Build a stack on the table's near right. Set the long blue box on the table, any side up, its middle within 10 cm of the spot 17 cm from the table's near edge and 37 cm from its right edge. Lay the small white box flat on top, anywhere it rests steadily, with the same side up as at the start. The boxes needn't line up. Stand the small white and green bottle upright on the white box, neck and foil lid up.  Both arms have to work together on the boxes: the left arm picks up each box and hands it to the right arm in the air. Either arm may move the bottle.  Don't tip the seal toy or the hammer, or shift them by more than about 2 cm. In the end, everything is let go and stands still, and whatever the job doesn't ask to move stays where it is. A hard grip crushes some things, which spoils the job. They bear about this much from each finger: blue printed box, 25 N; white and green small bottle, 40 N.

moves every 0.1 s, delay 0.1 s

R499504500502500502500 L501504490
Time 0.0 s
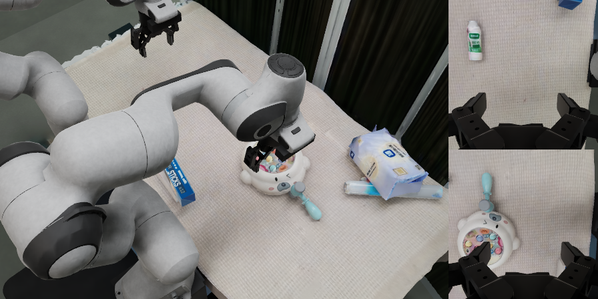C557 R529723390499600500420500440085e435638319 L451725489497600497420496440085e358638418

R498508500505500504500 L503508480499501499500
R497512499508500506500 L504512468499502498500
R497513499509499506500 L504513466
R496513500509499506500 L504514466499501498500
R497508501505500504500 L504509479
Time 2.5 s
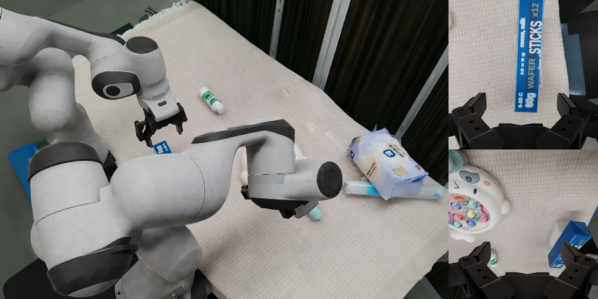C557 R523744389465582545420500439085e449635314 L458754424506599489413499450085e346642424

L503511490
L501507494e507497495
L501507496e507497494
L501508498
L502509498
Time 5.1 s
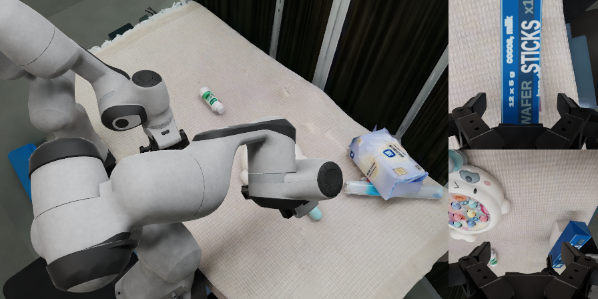C557 R523744389465582545420500439085e449635316 L459774419506599488412500453085e373632426

L501509500
L501506500
L501504499500500500460e506500496
L501501499500500500460e501501495
L500501499500500500461
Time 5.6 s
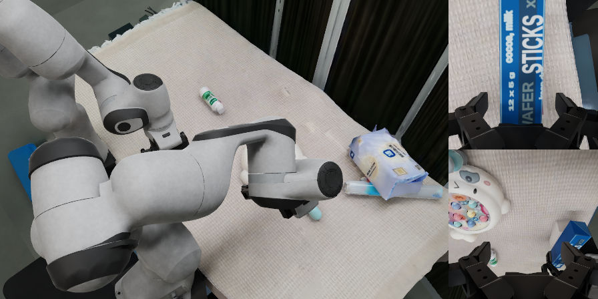C557 R523744389465582545420500439085e449635316 L459776419506599488412500453077e378631426

L500500500500500500470
L500500500500500500479
L500500500500500500488
hold
hold
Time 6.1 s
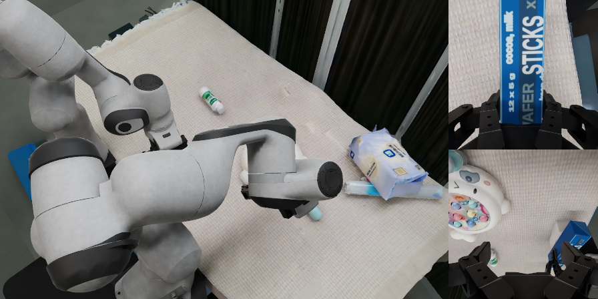C557 R523744389465582545420500439085e449635316 L459776419506599488412500453042e376632425

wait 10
L500491500
L500481500
L504464500500498500500
L508454500500497500500
L521465496500497501500
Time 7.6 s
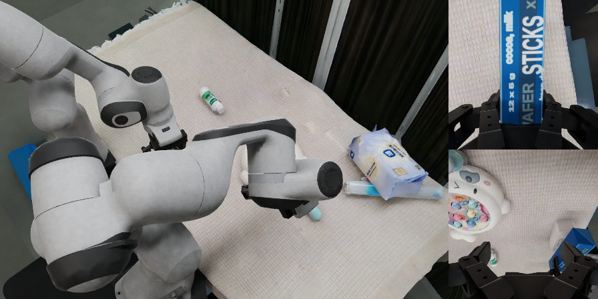C557 R523744389465582545420500439085e449635316 L461764419507599488413500451042e367634423

L530481494500497501500
L534494493500497501500e540488495
L535496494500497500500
L534496492501497500500
L536500492501497501500
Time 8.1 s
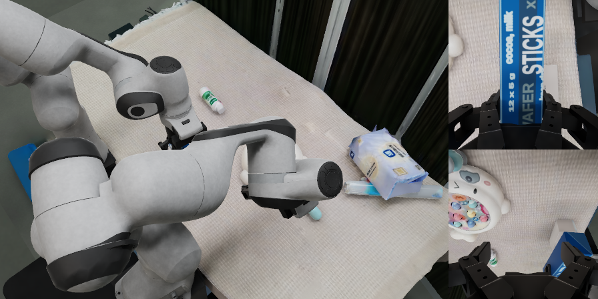C557 R523744389465582545420500439085e449635316 L475758415508599488415500447042e371634420

L538501493500496501500
L538500493500497500500
L536500492500497500500
L534500493500497500500
L529500495
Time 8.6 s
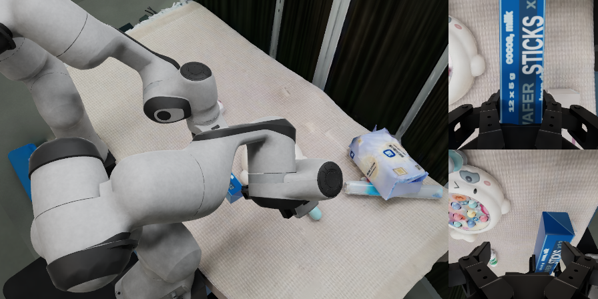C557 R523744389465582545420500439085e449635316 L493758411508599488418500443042e390631425

L523500496501498500500
L518500496
L516500497
L510500499499499500500
L508500500
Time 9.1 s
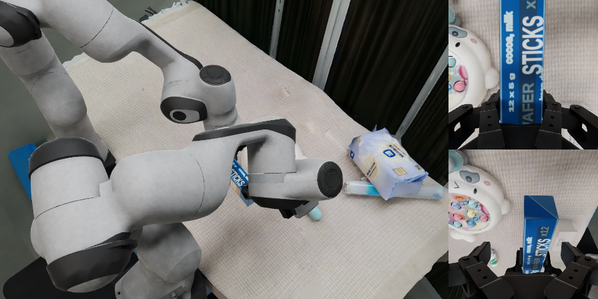C557 R523744389465582545420500439085e449635316 L503757408508599489419500441042e401631431

L507500499
L509500498500499500500
L510501499
L509500499
L509500498500499500500
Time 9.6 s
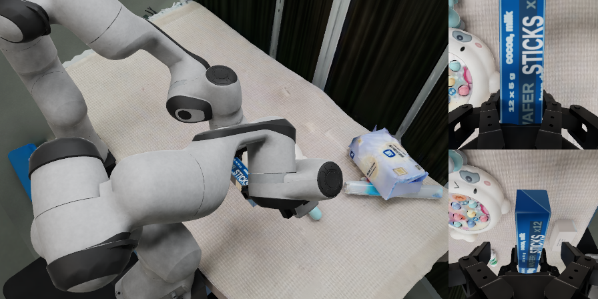C557 R523744389465582545420500439085e449635316 L507757408508599488420499440042e405632433

L506500499
L503500501
hold
hold
hold
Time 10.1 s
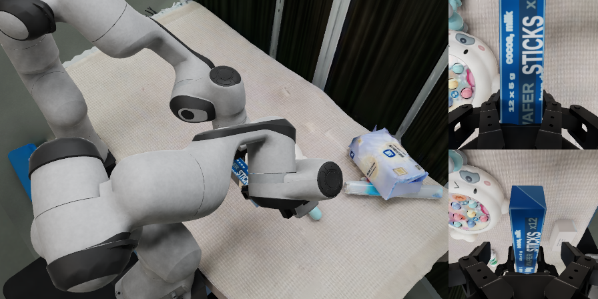C557 R523744389465582545420500439085e449635316 L508757407508599489420499439042e407632435

R496506504500500500481
R492513508500500500481
R490519511500500500484
R493518510500500500493
R496514508
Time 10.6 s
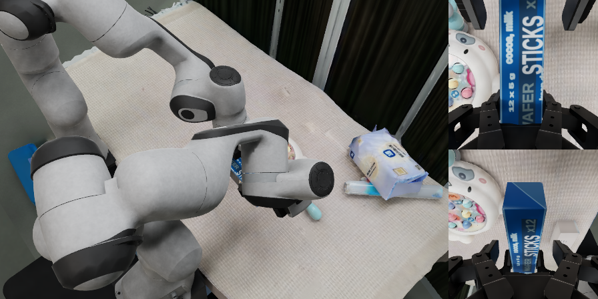C557 R520749392465582545420500439066e451634316 L508757407508599489420499439042e407632435

R496511507
R496509506
R498505503
R500504502
R499505503
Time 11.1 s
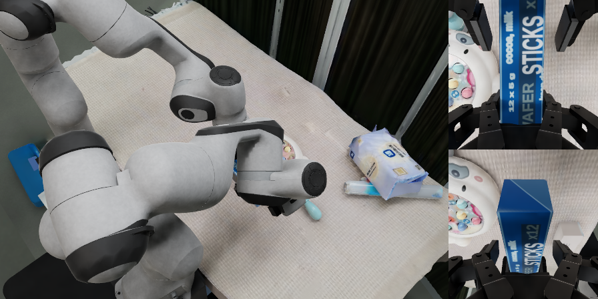C557 R518753395465582546420500439066e454633318 L508757407508599489420499439042e407632435

R498507504
R498508504
R499506503
R499504502500500500476
R500502501500500500476
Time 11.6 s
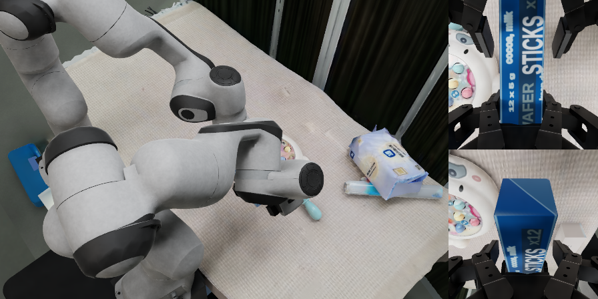C557 R517756396465582546420500439063e456633320 L508757407508599489420499439042e407632435

R501501500500500500480
R501500500500500500489
hold
hold
hold
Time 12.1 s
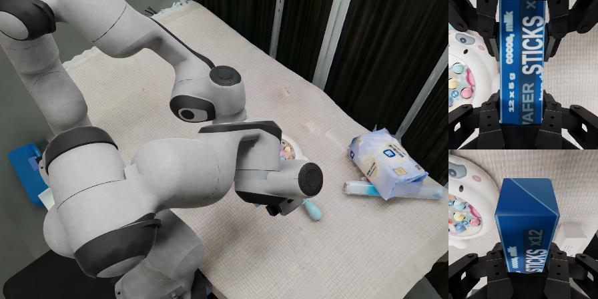C557 R517756396466582546420500440043e456632320 L508757407508599489420499439042e407632435

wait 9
L500500500500500500540
L500500500500500500540
L500501500500500500539
L500501499500500500531
L500501499500500500522
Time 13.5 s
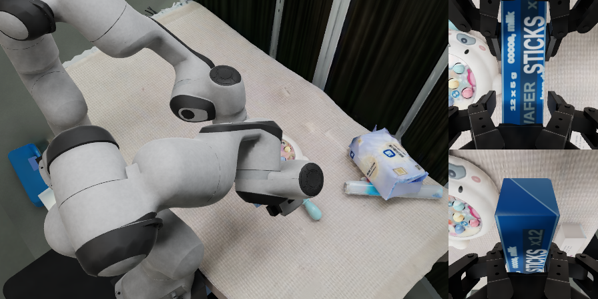C557 R517757396465582545420500439043e457632320 L508757408508599489421499439067e407632435

L500501499500500500514
L500501499500500500505
hold
hold
hold
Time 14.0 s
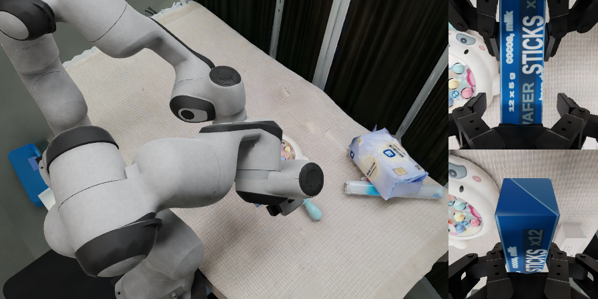C557 R517756396465582546420500439043e457632320 L508757407508599489421500439085e405632434

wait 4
R505500493 L494500507
R511500485 L489500514
R519502474 L481500523
R521504469 L477499526
R520506470 L476500524
R517508470500498501500 L474504516
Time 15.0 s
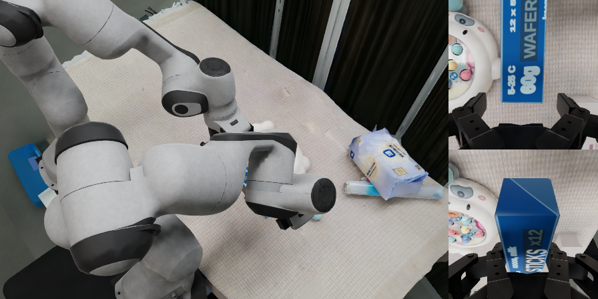C557 R524757386466582546420500440043e458632321 L501758416508599489421500439085e399631430

R516511469500497501500 L471508509
R516514467500497500500 L467511507
R510508480 L480505506
R509508482 L481506502500501499500
R511511477500498501500 L477510498
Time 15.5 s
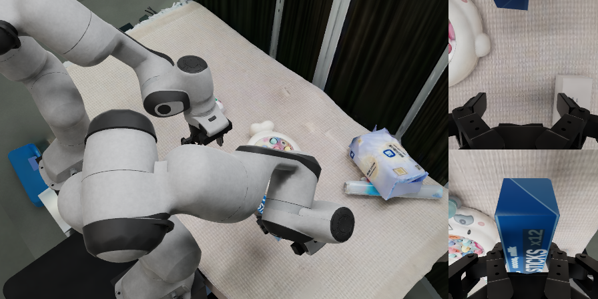C557 R530762373465582545422501438043e466631326 L489762421508599489420500439085e389631424

R516517466499497501500 L466515499
R510511478 L479508501
R508515488 L482506499500501499500
R507523488 L476510499
R510532480 L465516499499501500500
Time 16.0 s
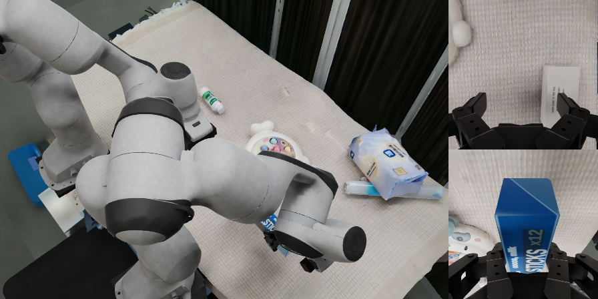C557 R535770362463582544423500436043e476631333 L475768420507599489419499441085e382632422

R508524488 L470512500
R505513497 L478508499
R502508499 L482507500500501499500
R502509496 L484507500
R502508497 L488505500
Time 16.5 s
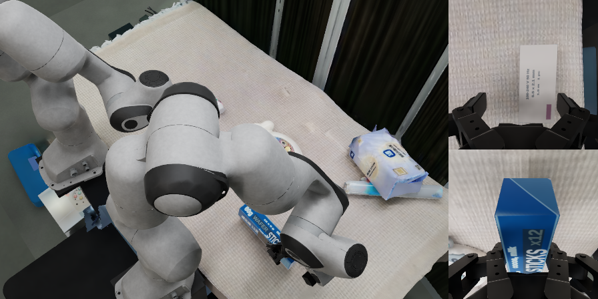C557 R537778359463582544423500436043e486633342 L464774420508599489419500442085e377632422

R502505498 L493502500
R501502499 L494501501
R501501498 L494502501
R501501498 L493503500e493503494
R501501498 L493502500e492504489
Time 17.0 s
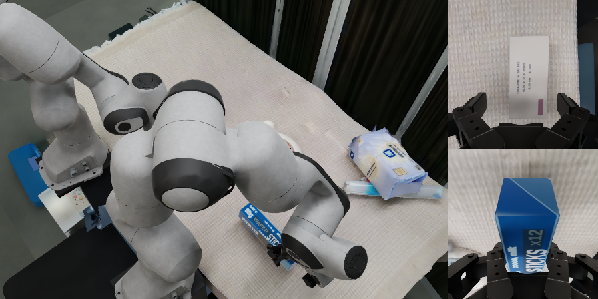C557 R537780359463582544423500436043e488634344 L459776420508599489419500442085e374633421

L493502500
L493502501e486509479
L497501501
hold
Le501498504
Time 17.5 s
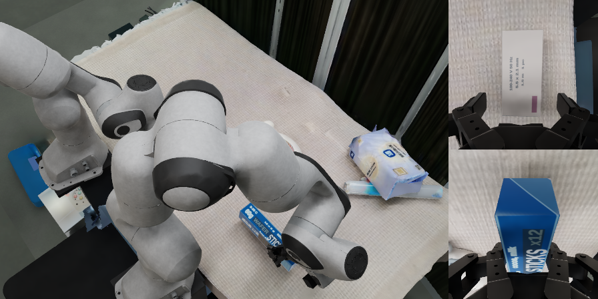C557 R538780358463582544423500436043e489634345 L457777420508599489419500442085e370636414

Le502498504
hold
hold
R500506500
R500511500
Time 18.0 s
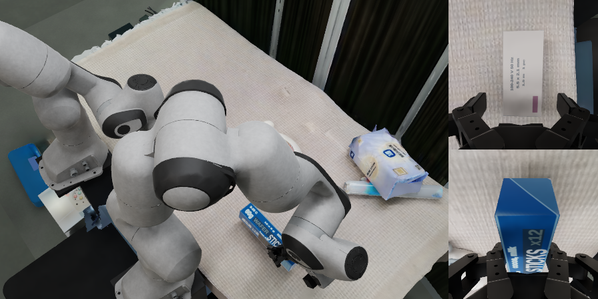C557 R538780358463582544423500436043e489634345 L457776420508599489419500442085e370636415

R500511500
R501508501
R502506501
R501508499
R500509499
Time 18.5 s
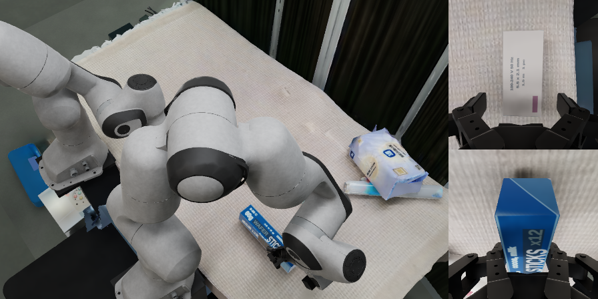C557 R538784359463582544423500436043e493636349 L457776420508599489419500442085e370636415

R500505501
R501504500
R501506499
R500506499
R500503500500499499540
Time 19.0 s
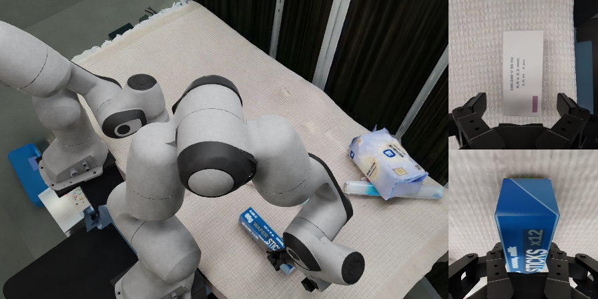C557 R538788358463582544424499436043e496638352 L457776420508599489419500442085e370636415

R501500501500499499540
R501499500500500500540
R500499500500500500531
R500499500500500500523
R500500500500500500514
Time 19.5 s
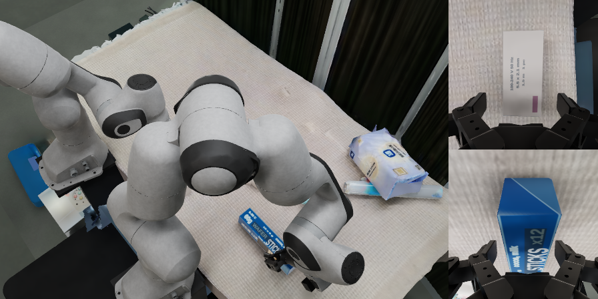C557 R538788359463582544424500435079e497638352 L457776420508599489419500442085e370636415

R500500500500500500506
hold
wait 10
R502493497 L499507500
R504487494 L498514501500501500500
R504488496e491495490 L499512501e527492511
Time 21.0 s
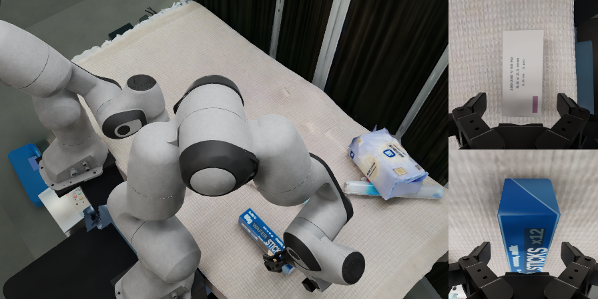C557 R538787358463582543424500435085e497638352 L457778420508599489418500442085e372635416

R503488496 L501511501
R503489495 L502511500
R506484494 L500515500
R505485494 L502512501
R501494497e495498495 L503504499e515499506
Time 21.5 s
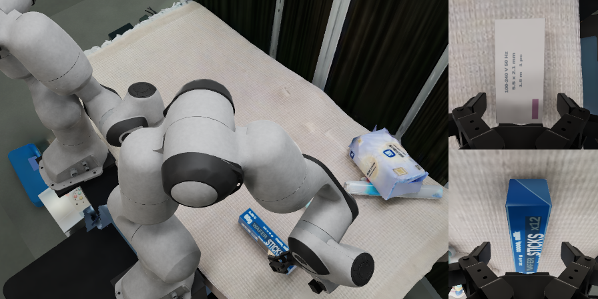C557 R541780355463582544424500435085e492635346 L456785421508599489418500442085e388632422

R500497499 L501504499
R501495499 L500505499
R502495498e497499497 L500504500e513500506
R502494498 L502504499
R501495497 L502503499
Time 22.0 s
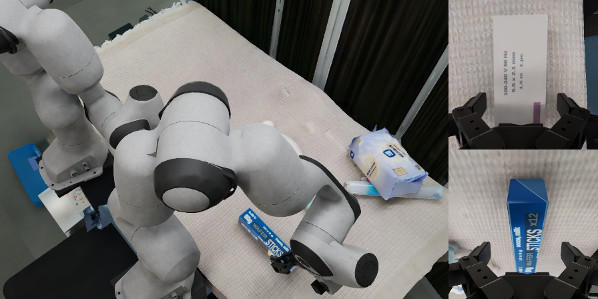C557 R542777354463582544424500435085e490634344 L456787421508599489418500442085e397631426

R502493498 L501507499
R502493498 L501506499
R501496499 L502503500500500500460
L502500500500500500460
L502499500500500500460
